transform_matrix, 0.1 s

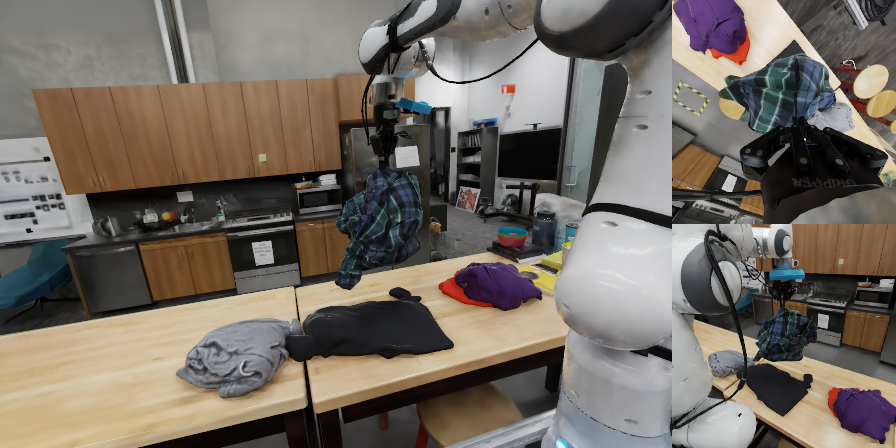R 536 88 517, 7 8 -99, -61 80 2, 10. Camera -208 434 566, 94 -23 -26, -26 -96 -9
matrix: -0.793 -0.605 0.066 0.536 -0.601 0.796 0.078 0.088 -0.100 0.022 -0.995 0.517; gripper: 0.010

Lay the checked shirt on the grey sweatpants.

matrix: -0.789 -0.606 0.098 0.529 -0.600 0.796 0.086 0.125 -0.130 0.009 -0.991 0.516; gripper: 0.001
